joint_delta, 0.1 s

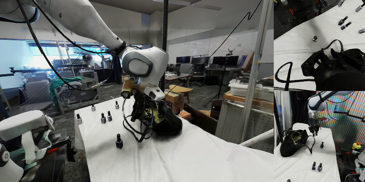R joints -10 22 -5 -109 17 111 6, 534 -84 150, -24 31 -92, 54 83 14, 37. Camera 319 -472 435, 51 81 -30, 84 -54 -4

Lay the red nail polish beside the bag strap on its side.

R445641480650540328574499
